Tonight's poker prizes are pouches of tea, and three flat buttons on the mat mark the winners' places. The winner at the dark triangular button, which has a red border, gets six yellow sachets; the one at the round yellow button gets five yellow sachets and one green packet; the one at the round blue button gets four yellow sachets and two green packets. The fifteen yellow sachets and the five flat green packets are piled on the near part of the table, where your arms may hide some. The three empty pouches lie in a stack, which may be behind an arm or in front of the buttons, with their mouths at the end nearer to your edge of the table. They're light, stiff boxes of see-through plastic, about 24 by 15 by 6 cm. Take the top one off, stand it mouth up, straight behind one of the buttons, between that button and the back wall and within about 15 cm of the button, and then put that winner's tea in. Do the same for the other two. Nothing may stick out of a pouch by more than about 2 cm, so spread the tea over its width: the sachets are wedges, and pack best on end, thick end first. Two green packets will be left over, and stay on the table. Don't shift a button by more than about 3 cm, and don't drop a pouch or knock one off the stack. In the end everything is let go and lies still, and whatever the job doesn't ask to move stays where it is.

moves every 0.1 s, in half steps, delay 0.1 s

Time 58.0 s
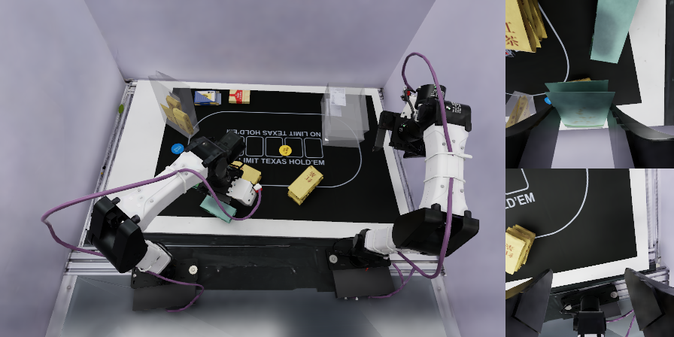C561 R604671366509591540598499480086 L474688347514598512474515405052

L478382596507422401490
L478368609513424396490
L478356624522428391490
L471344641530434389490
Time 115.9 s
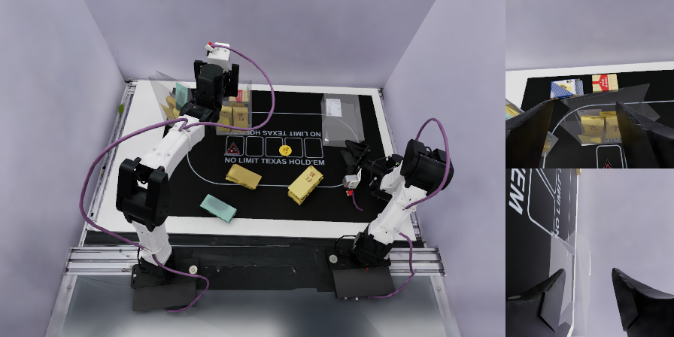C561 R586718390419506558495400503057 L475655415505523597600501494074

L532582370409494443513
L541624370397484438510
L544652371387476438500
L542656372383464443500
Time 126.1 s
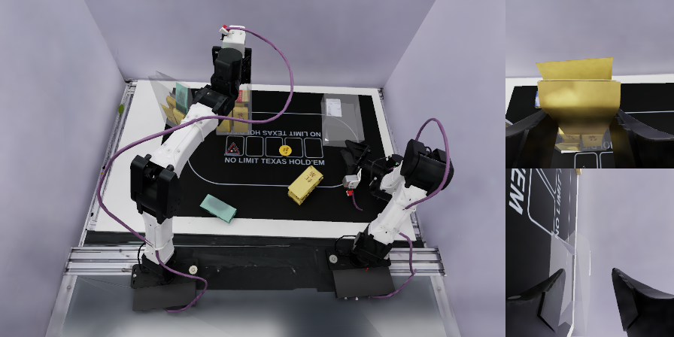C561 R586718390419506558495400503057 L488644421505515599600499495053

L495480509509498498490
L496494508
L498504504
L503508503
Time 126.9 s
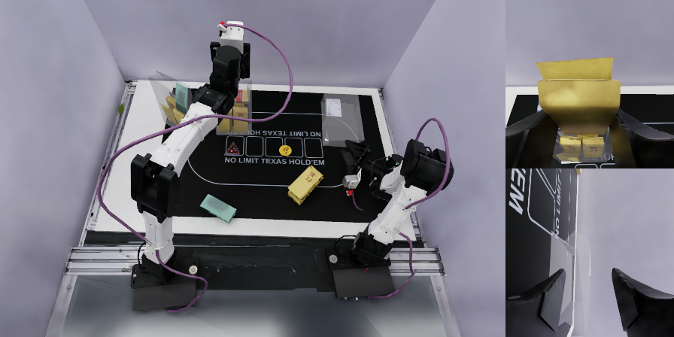C561 R586718390419506558495400503057 L487641422503510599600498497053

L503504497
L502504499
L503504497
L503502497
L502504499
L502502499
L502504499
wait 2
R501500507 L503506500504500499490
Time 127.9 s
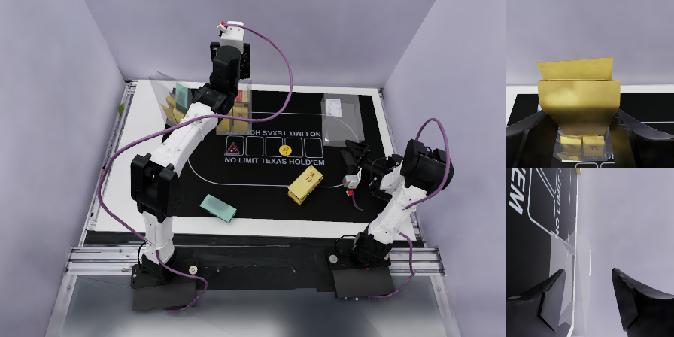C561 R586718390419506558495400503057 L487642422503511599600498497053

R503500516 L503512503509500495490
R504500527500502500500 L503536503509500495490
R505502540 L501556502507500496490
R504502546 L503554495506500498490
R504500549500504500500 L505538493509498495490
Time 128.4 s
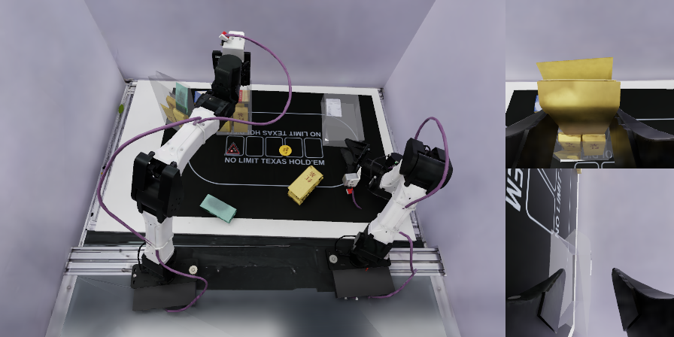C561 R586719393418506558495400503057 L487653423503513599600499497053

R505498550 L511524488511498494490
R505498550 L514522486511498494490
R507498549 L519520482507500496490
R505498547 L520518481506500498490
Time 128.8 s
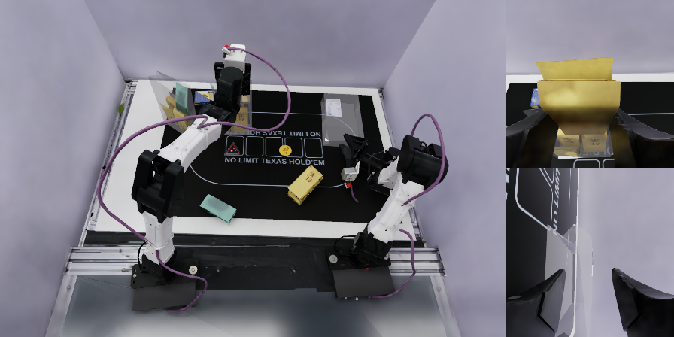C561 R586719399419506558495400504057 L489661422504513599600500496053

R505496537 L511504485507498496522
R503496532 L502494490507498496522
R502498522 L490478475499498498520
R501498517 L482468456490498500500
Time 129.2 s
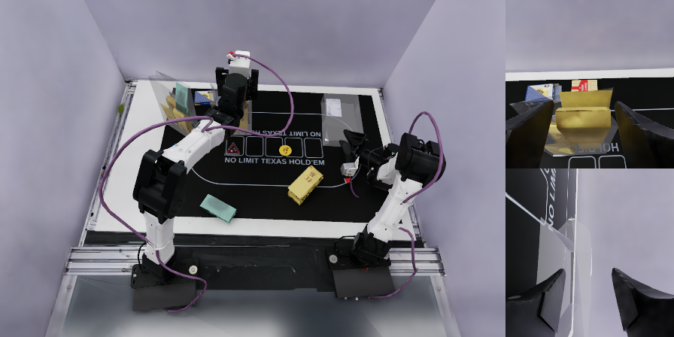C561 R587719402419506558495400503057 L491662421504513599600500496074

R500500513 L473470408471500496500
R502500512 L466462365456504487500
R502500512 L462490329437502471512
R502500512 L465534306423500463512
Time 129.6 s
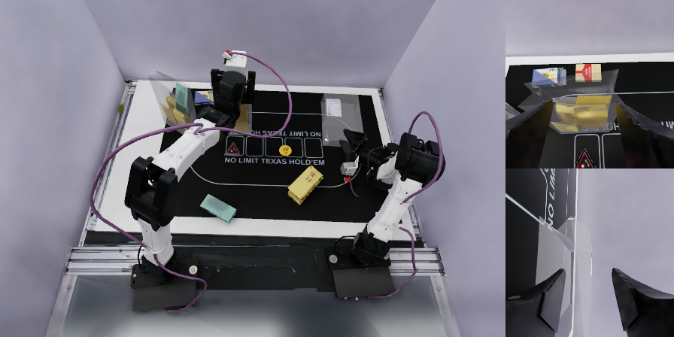C561 R587719403419506559495400504057 L486657409505528596600497496077

R500498510 L466590302406492458509
R501498507 L469638302393486459500
R500498503 L470654304386476459500
R501498502 L465648303384466461500
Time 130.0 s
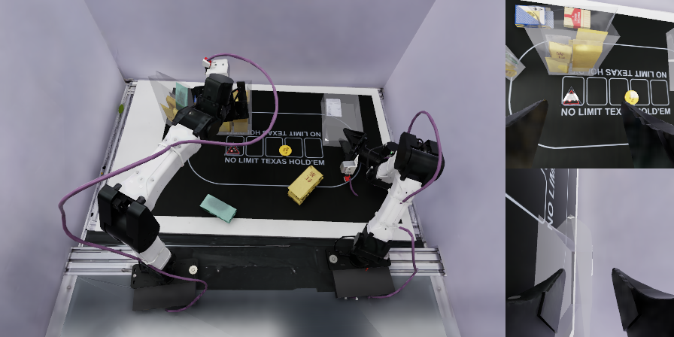C561 R587719404420506559495400504057 L483665386512561579597476503086

L463626308389456462500
L464608312395450464500
L466598318398442468500
L469594324400438473500
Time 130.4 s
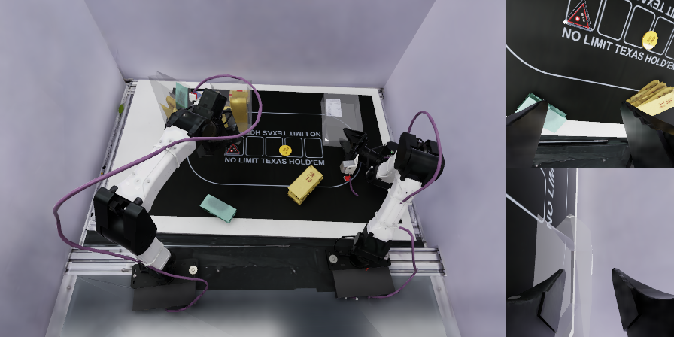C561 R587719404420506559495400504057 L478682365512589544589471536086

L472596337406436477500
L475600347411434483500
L478602379429446489500
L483600410448456494500
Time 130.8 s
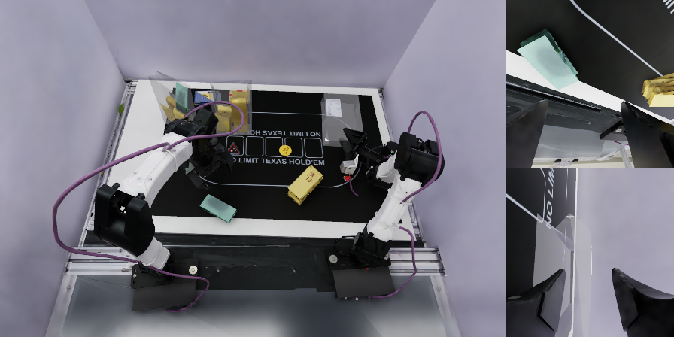C561 R587719404420506559495400504057 L473699346512599507572487568086

L486586436467472498500
L489580452477484501500
L493552469486490501500
L496532480490494500500
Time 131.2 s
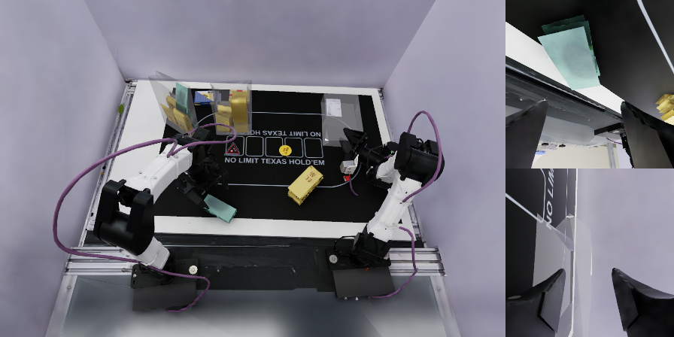C561 R587719404420506559495400504057 L471709339512599496565495576086

L496518483490494500500
L495514478490496500500
L492514475487496500500
L491514474486496501500
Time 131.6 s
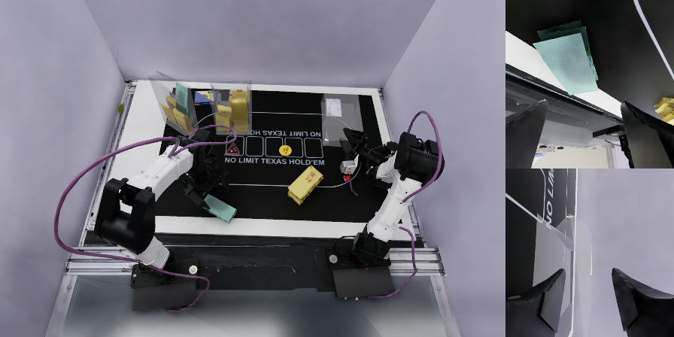C561 R587719404420506559495400504057 L472710340512599498565494576086

L492512475488496502500
L495510481491496502500
L497504487494498502500
L498500491
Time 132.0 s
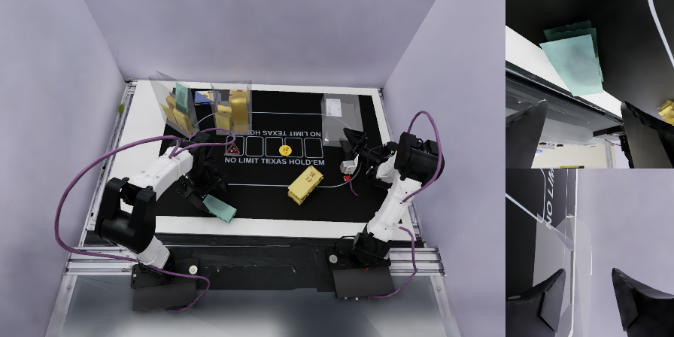C561 R587719404420506559495400504057 L471712338512599494563497578086

L499498496
L499498496
hold
hold
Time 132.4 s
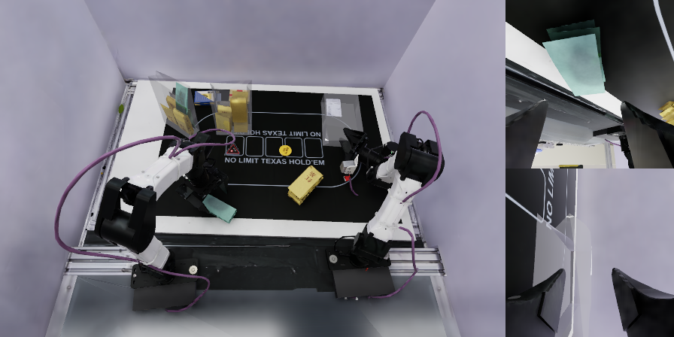C561 R587719404420506559495400504057 L471712337512599493563498578086

hold
hold
hold
hold
R500500500500500500460
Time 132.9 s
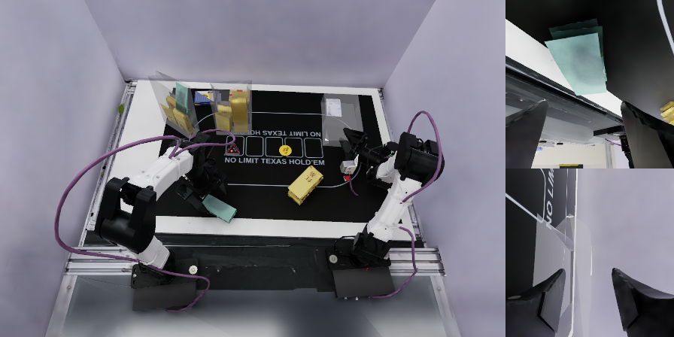C561 R587719404420506559495400504057 L471712337511599493563498578086

R500500500500500500460
R500500500500500500462
R500500500500500500489
R500500500500500500494
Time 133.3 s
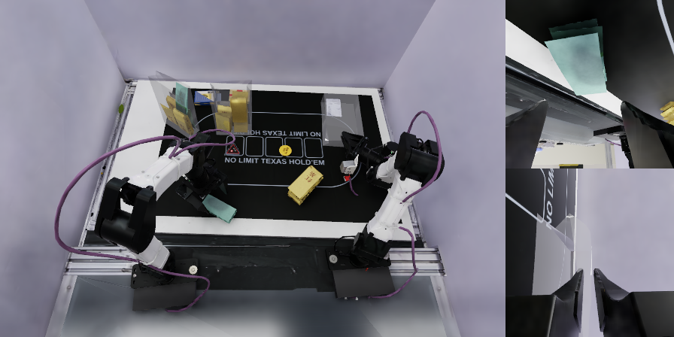C561 R587719404420506559495400504007 L471712337511599493563498578086

hold
hold
hold
R500480500500500503494
R500460500497500505494
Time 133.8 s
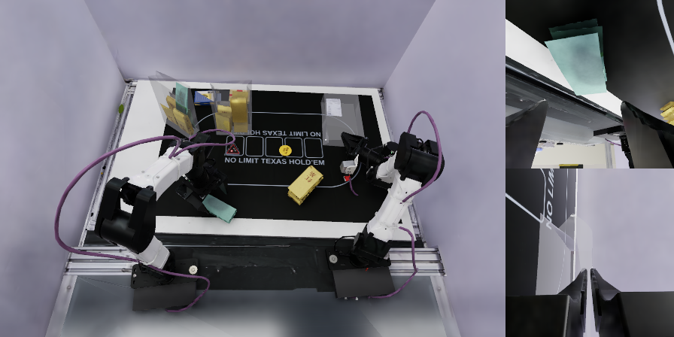C561 R587719404420506559495400504003 L471712337511599493563498578086

R500432500494500508500
R502410499489502512500
R494388499477504516500
R487380500465506521500
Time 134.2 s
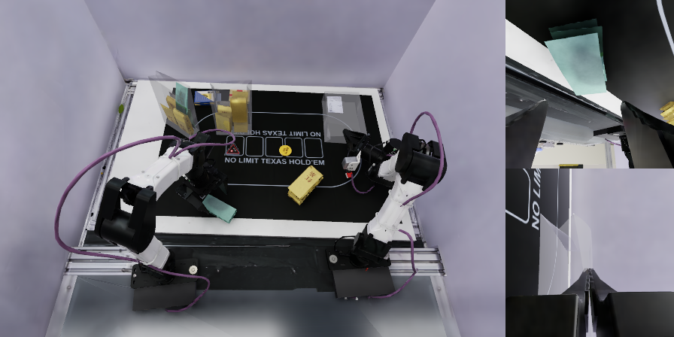C561 R587709405420505559498400505002 L471712337512599493563498578086

R468396503446510529500
R454412510433512532500
R443430513423514535500
R441444513416518536500
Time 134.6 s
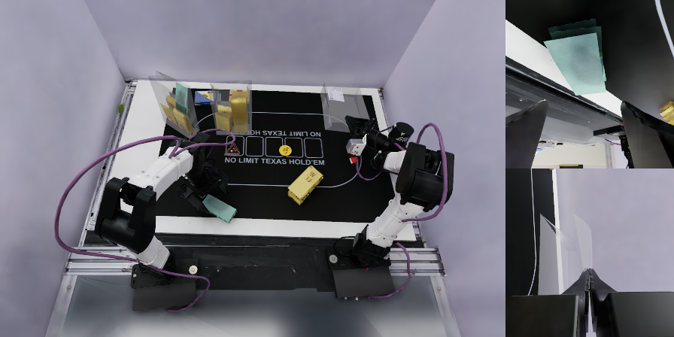C561 R580691406420508559509403524002 L471712337512599493563498578086

R441450510411520534500
R441450507409522534500
R438448510406526531500
R437450508405528529500
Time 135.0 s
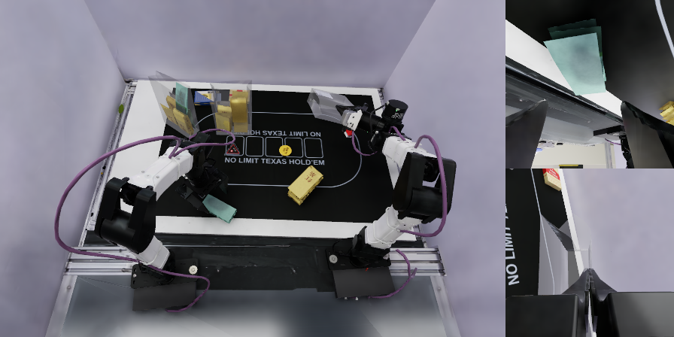C561 R569679410421518559524421556002 L471712337512599493563498578086

R431454510405530526500
R429460512407530525500
R432480518408532521500
R435504522410532517500
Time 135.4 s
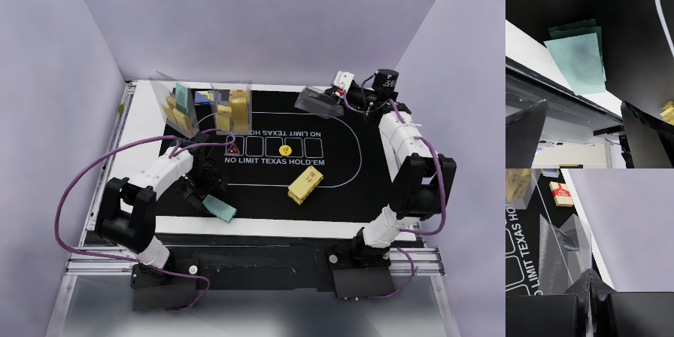C561 R556664416423530557537448577002 L471712337512599493563498578086

R443516519415530513500
R447514518424530511500
R453508513434528508500
R456504510443526506500
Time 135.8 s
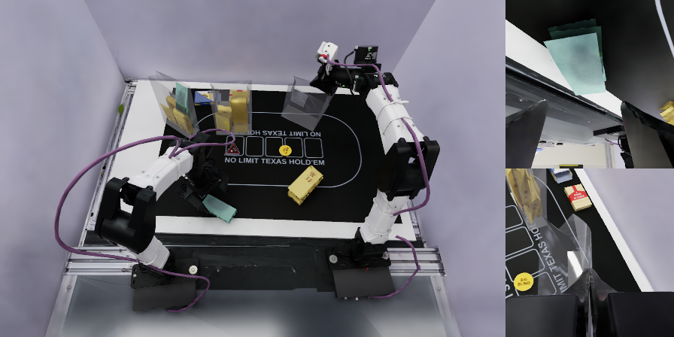C561 R545664424427544552548478585002 L471712337512599493563498578086

R459500513454522504500
R463498518463520505500
R468514521473518504500
R469532523480516504500
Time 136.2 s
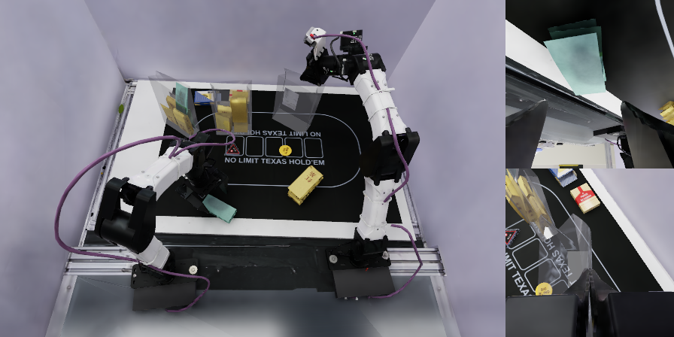C561 R538662430430551550555492583002 L471712337512599493563498578086

R480544511488510502500
R488538507497506503500
R494534505
R499520506507504502500
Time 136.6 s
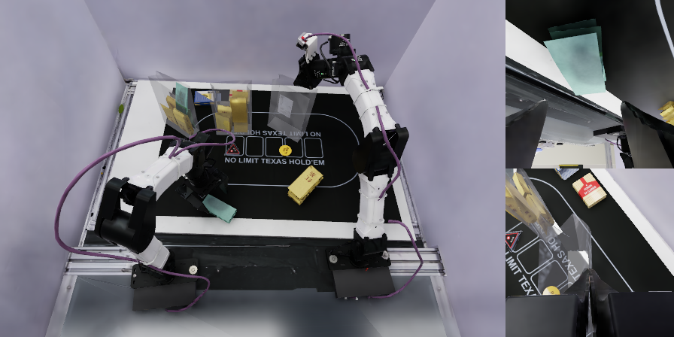C561 R536675431432556546557502582002 L471712337512599493563498578086

R500498500510504502499
R502514490503502500500
R504512489
R505512491
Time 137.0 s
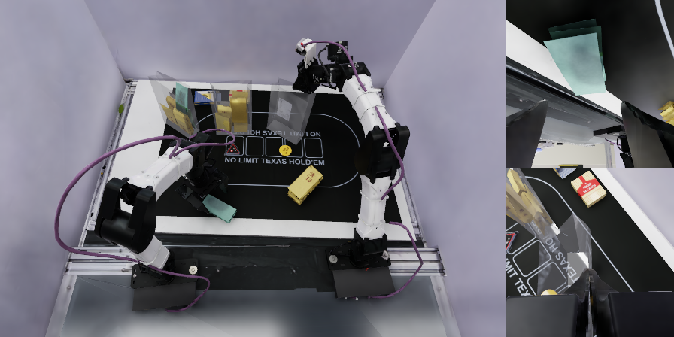C561 R535675431431553549558499582002 L471712337512599493563498578086

R505512491
R505512491
R505512491
R505512491
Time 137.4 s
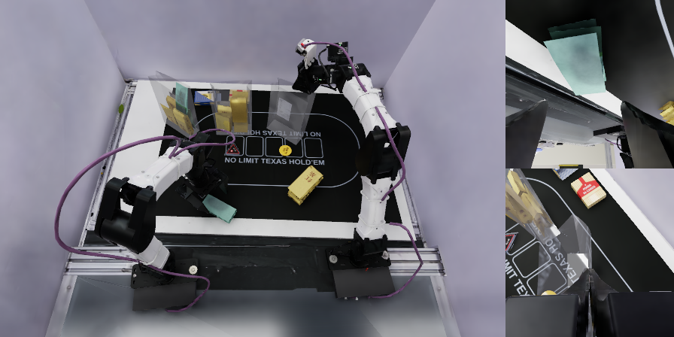C561 R535675431431552549558499582002 L471712337512599493563498578086

R505512491
R505512491
R505512491496502495500
R505512491496502495500
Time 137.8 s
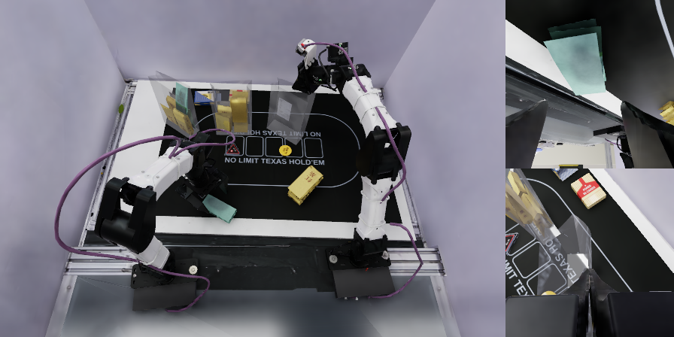C561 R535675431431552550558499582002 L471712337512599493563498578086

R505512491496502495530
R505512491496502495530
R504508492496500495525
R500490497
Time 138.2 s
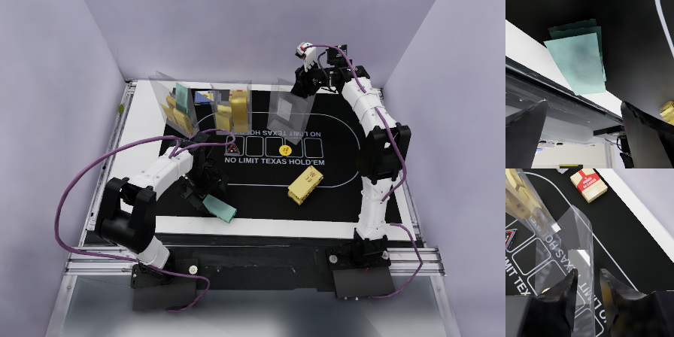C561 R536679430432555549559501581030 L471712337512599493563498578086

R498482501
R498482501
R498482501
R507468489501498502500
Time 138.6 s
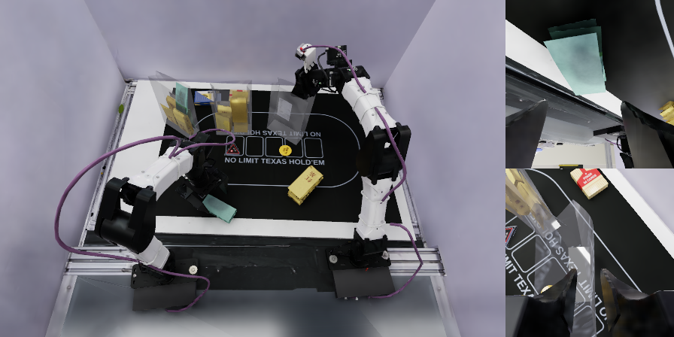C561 R537679430433557548558501581030 L471712337512599493563498578086

R513454479498498501500
R523440471496498501500
R530426465
R544416456497496497500
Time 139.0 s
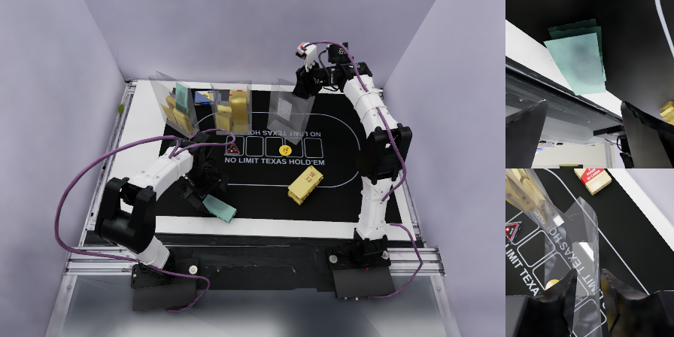C561 R537675427433559546558502582030 L471712337512599493563498578086

R552416444496494493500
R559428408501474470540
R556450373505456449540
R547486350509440426540
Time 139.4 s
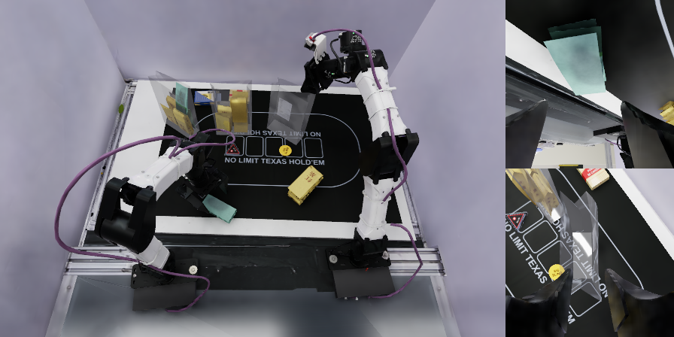C561 R545664419437565543552495585068 L471712337512599493563498578086

R539500340513432412519
R525512342518426405514
R525526347515426402505
R528550361514430400500
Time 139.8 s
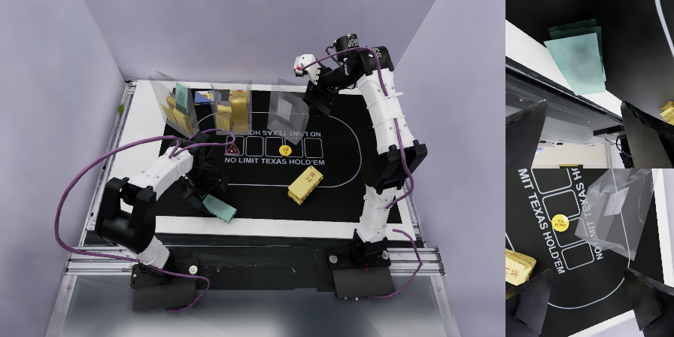C561 R545665393456585528513475596086 L471712337512599493563498578086

R529562378515432402500
R524582387515436402500
R517588395516436404500
R505598402519436409500
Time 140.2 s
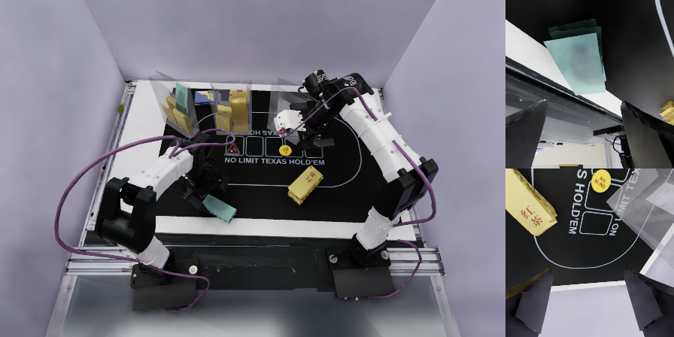C561 R547679368490598520464478591086 L471712337512599493563498578086

R495608409519438417500
R493616428516450435500
R492618447513462453500
R504602473508482472500
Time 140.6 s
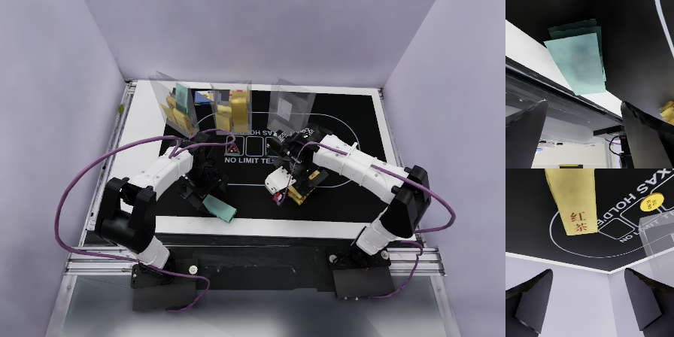C561 R546698350519595523430497571086 L471712337512599493563498578086

R512586490504494483500
R511556501504500492500
R509536505503502495500
R508524506503502495500
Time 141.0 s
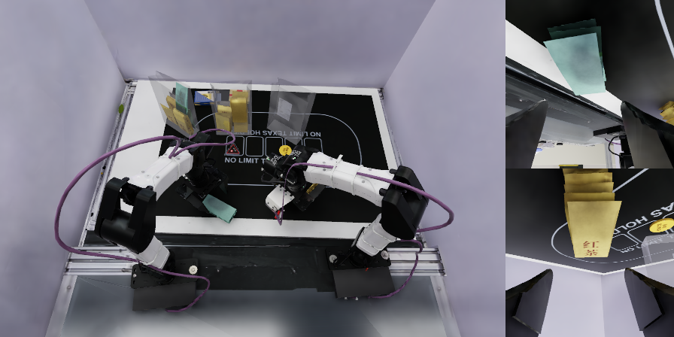C561 R547706348522594526427498568086 L471712337512599493563498578086

R510520502502502493500
R514520501501502492500
R514520499500502490500
R514516499498502491500
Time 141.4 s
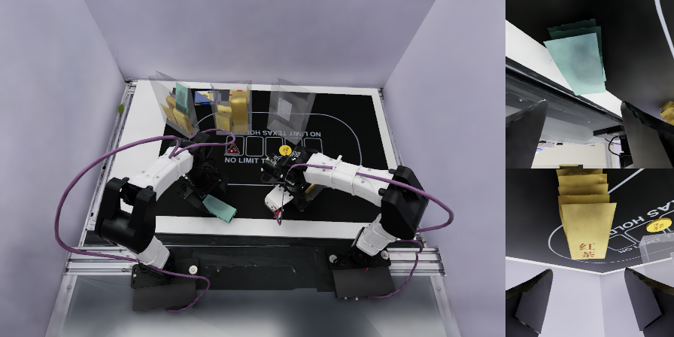C561 R547707348522594527427498568086 L471712337512599493563498578086

R508510501498502494500
R506504501
hold
hold
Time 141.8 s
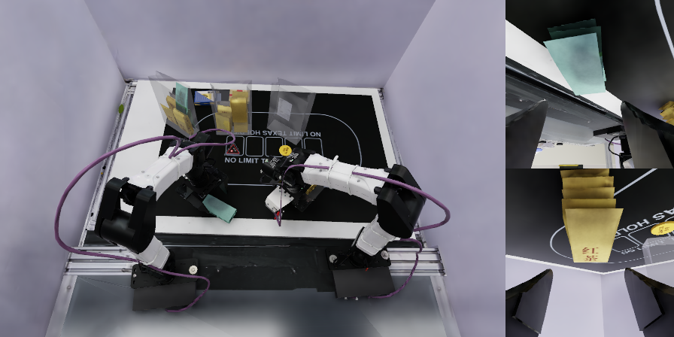C561 R548709348524593526427500568086 L471712337512599493563498578086

hold
R495514507503502503500
R490530513505504503500
R489552515505504503500
R488564517504506502500
R491560515504506502500
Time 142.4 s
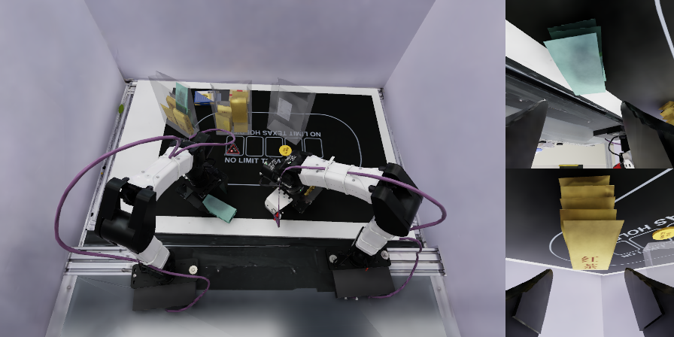C561 R547715349525593527427500568086 L471712337512599493563498578086

R493550514504506502500
R495536509503506500500
R498528507
R499518506
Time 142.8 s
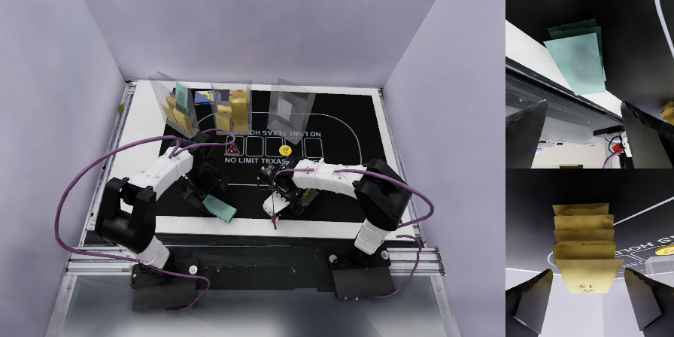C561 R547722350527593526428502569086 L471712337512599493563498578086

R501508504
hold
hold
hold
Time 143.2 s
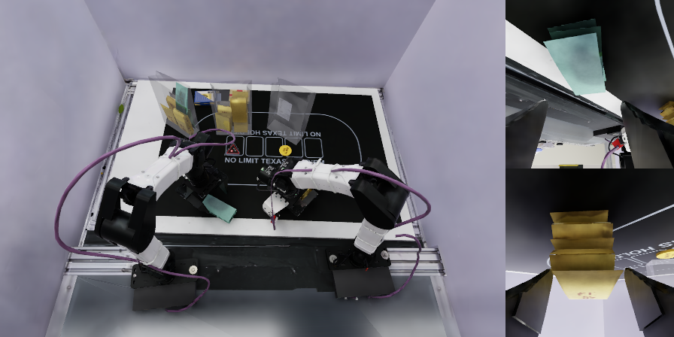C561 R547723350527593526428501570086 L471712337512599493563498578086

hold
R501500502500502500460
R500500500500502500460
R500500500500500500460
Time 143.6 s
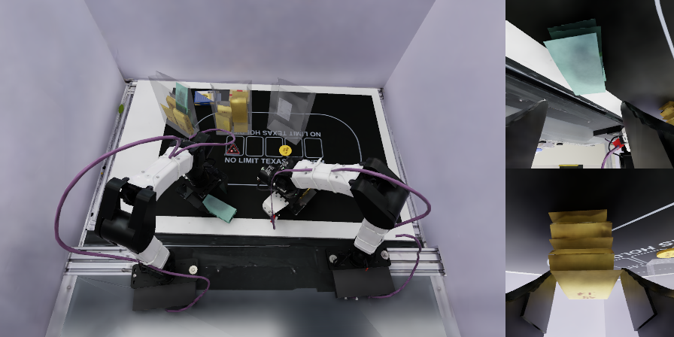C561 R547723350527593526429501570054 L471712337512599493563498578086

R500500500500500500482
R500500500500500500483
R500500500500500500483
R511470491496500493490
R523442484493500488490
R522390492500506490490
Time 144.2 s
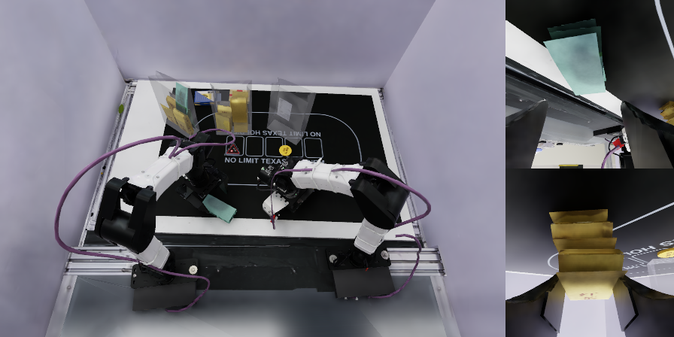C561 R548723350529592525429503571053 L471712337512599493563498578086

R512342505512514498490
R500322534539536519490
R498322554563556536490
R507350562573572544490
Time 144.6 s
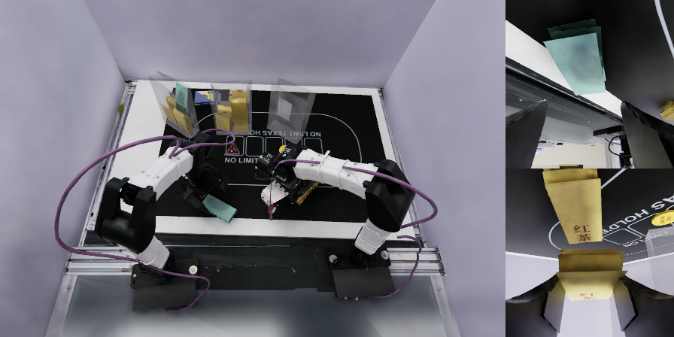C561 R545702355526590534438489578053 L471712337512599493563498578086

R509370565575578547490
R508384563575580553490
R505384566577580558490
R502384566579578564490
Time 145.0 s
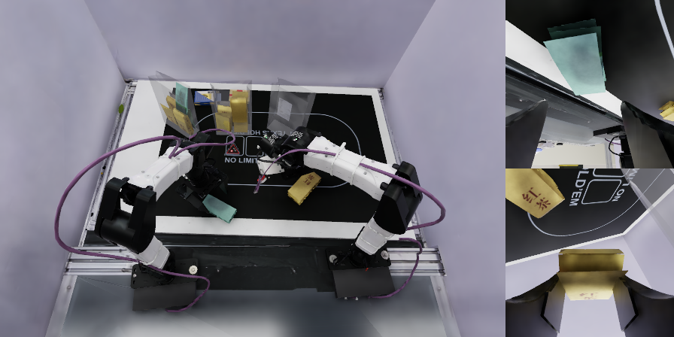C561 R545688365525582552475454585053 L471712337512599493563498578086

R499382571583578569490
R496382571584576571490
R496380571584576573490
R495382572584574576490
